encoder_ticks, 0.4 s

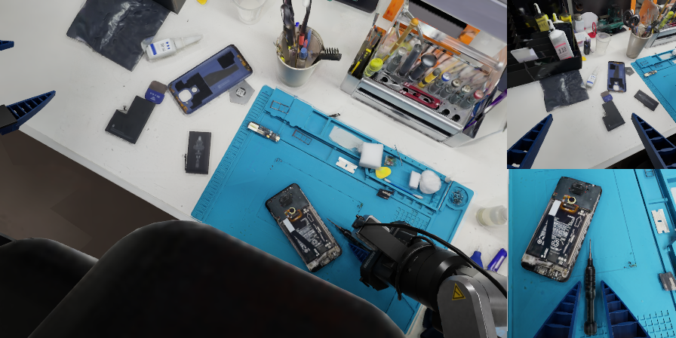R joints 2 -50 21 -110 114 -61 29, 245 -183 18, 9 50 -86, 98 -18 0, 25. L joints 30 24 53 -123 -86 -79 -37, 238 405 228, 74 -34 -59, -40 -92 3, 101. Camera 149 -13 888, 15 7 -99, 43 -90 0
2066,1477,2285,801,3346,1356,2384,25,2393,2322,2652,653,1065,1150,1624,101

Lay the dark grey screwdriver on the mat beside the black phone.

2064,1480,2288,807,3348,1358,2380,0,2393,2322,2652,653,1065,1150,1624,101
